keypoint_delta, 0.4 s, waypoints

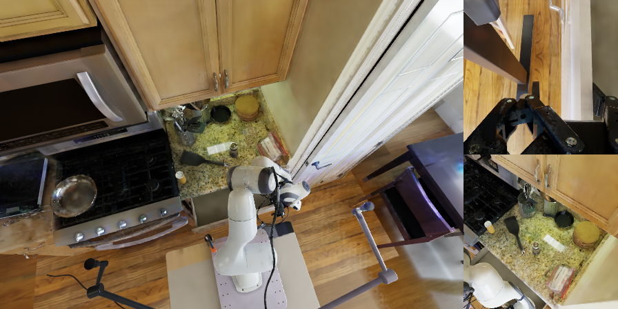R 259 1467 306, -44 88 -19, -29 6 95, 59. Camera 1400, 0 90 44, 100 0 0

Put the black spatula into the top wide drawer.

R483422523501501497499501506
